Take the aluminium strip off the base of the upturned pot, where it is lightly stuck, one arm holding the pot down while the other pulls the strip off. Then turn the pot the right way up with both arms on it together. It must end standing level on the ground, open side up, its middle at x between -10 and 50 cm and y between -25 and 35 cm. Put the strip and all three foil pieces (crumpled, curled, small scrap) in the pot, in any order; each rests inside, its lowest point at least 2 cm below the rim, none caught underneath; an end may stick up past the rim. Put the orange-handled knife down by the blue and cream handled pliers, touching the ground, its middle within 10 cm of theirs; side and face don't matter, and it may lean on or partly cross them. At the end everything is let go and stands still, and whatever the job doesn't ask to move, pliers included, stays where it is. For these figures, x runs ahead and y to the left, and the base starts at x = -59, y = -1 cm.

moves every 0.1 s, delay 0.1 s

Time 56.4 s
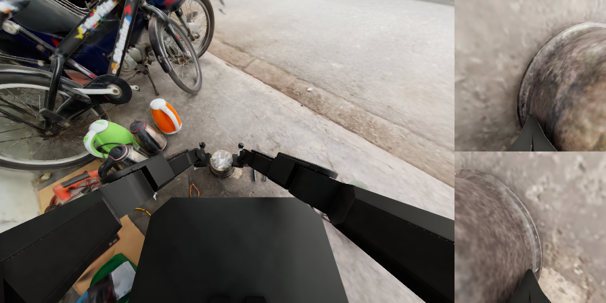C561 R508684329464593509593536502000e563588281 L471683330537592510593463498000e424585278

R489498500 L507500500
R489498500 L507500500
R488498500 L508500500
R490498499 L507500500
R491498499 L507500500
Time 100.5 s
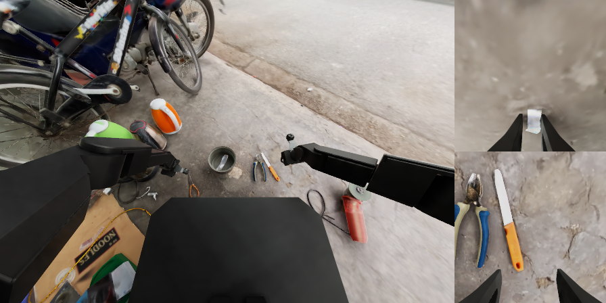C561 R575653323496597525598499518050e621563267 L415688321484599505473501404013e419568291

L499501499500500500494
L499501499500500500495
L499501499500500500495
L498501499500500500495
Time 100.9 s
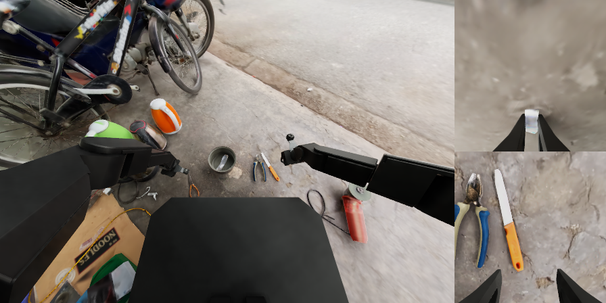C561 R575653323496597525598499518050e621563267 L415688321484598505473501404011e419568291

L498501499500500500506
L498501499
L498501499
L498501499
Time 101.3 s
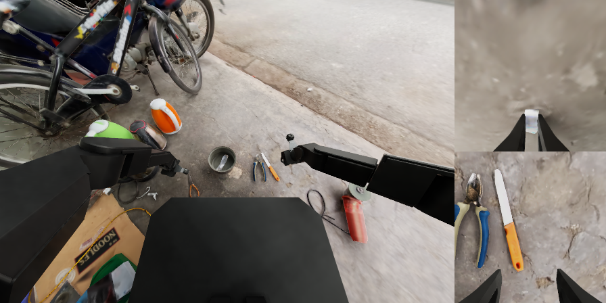C561 R575653323496597525598499518050e621563267 L415688320484599506473501404011e418568291

L498501499
L498501499
L498501499
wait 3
L499489498
L500477495
L511461500500497497500
L526449513502495494500
L543457522504494492500
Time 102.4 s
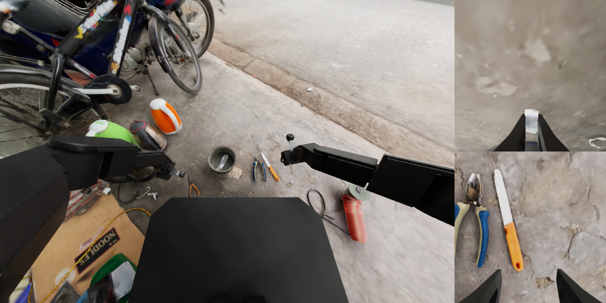C561 R575653323496597525598499519050e621563267 L411680314480598502476497403011e409562289

L549472521503492491500
L548482518502491492500
L545483519503490494500
L548483520503490494500
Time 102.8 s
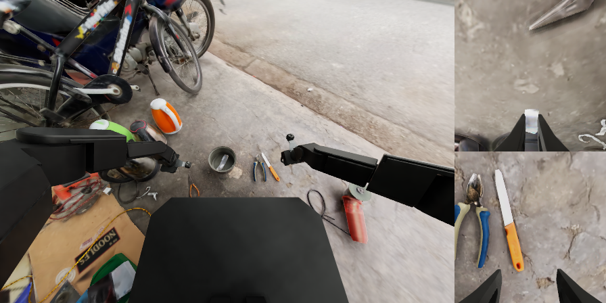C561 R575653323496597525598499518050e621563267 L423669318486599501491500400011e403556290

L552483520503491493500
L541489516502496494500
L540488516502496494500
L541486517502492495500
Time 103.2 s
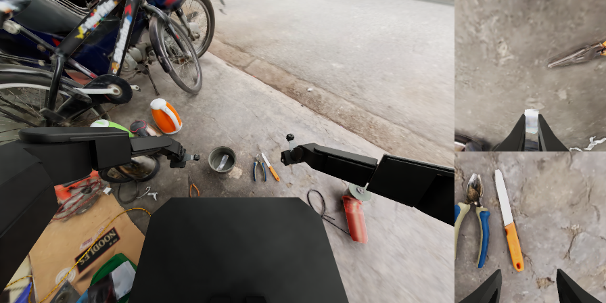C561 R575653323496597525598499518050e621563267 L435665322491600501505502400011e405556290

L551483520503491493500
L542488514502496494500
L540490512502496494500
L541490513501492495500
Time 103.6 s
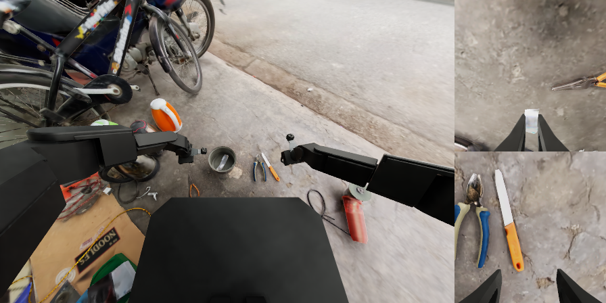C561 R575653323496597525598499518050e621563267 L446661327495600503517504402011e407557292

L552488514502491493500
L544492510502496494500
L541493507501496494500
L540494510501492495500
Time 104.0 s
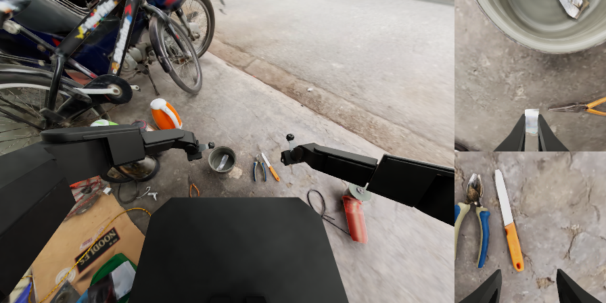C561 R575653323496597525598499518050e621563267 L456658330499600504527504404011e410559293

L552492513501491493500
L542493509501495494500
L538495510501495495500
L538496510501492496500
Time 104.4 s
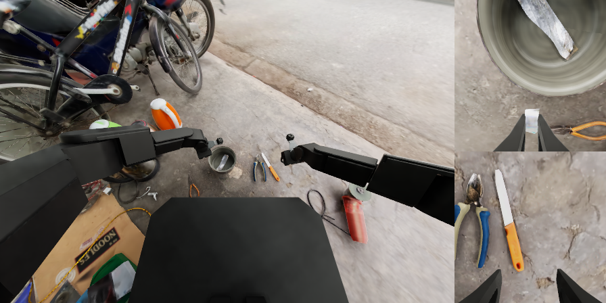C561 R575653323496597525598499518050e621563267 L469657332504600505539503408011e417563294

L550496512501491494500
L542496508500495494500
L536500509501493495500
L535503512501489496500
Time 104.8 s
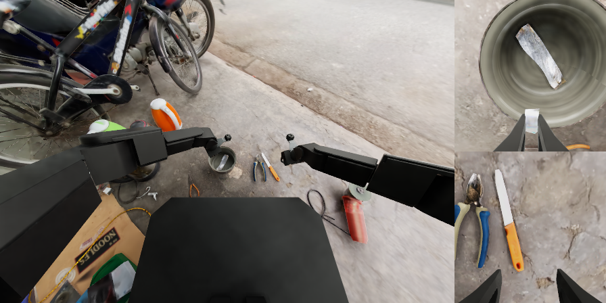C561 R575653323496597525598499518050e621563267 L481656334509599507547502412011e423566295

L540505510500490495500
L538515505500496495500
L523527505
L508529505
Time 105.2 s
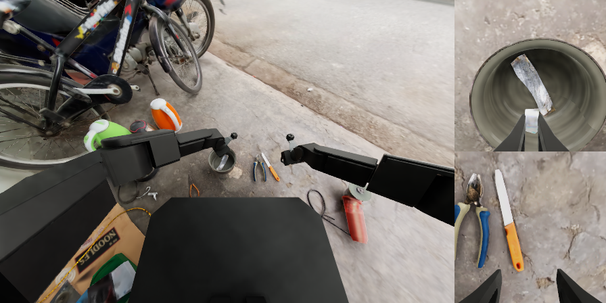C561 R575653323496597525598499518050e621563267 L492660337514599509556500417011e431570295

L504528504
L505525504
L506523503
L506515501
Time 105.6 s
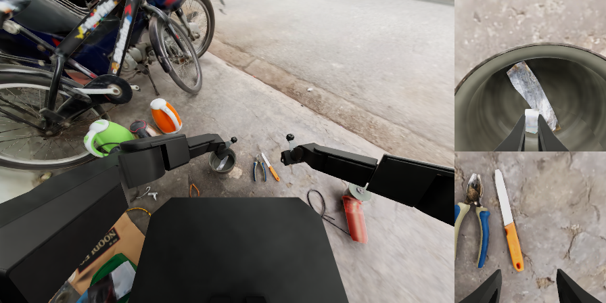C561 R575653323496597525598499518050e621563267 L492672337514599508557499418011e440573295

L506512502
L507510504
L508510503
L509509501
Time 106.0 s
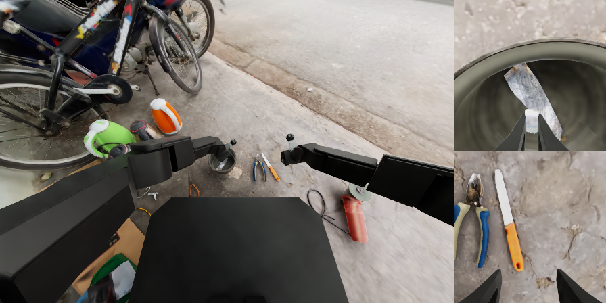C561 R575653323496597525598499518050e621563267 L491677338513599508557499418011e445575294

L508507501
L508506502
L509506503
L509506503
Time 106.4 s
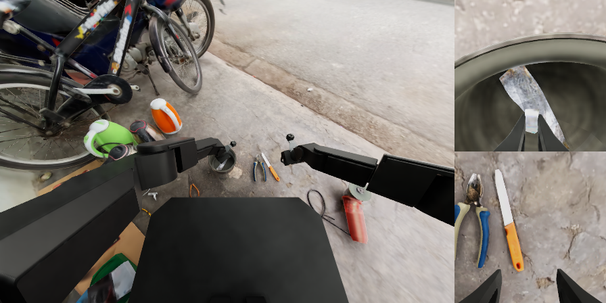C561 R575653323496597525598499518050e621563267 L491680337513599508557499418011e449576294

L509504502
L508501502
L509499502
L510498502
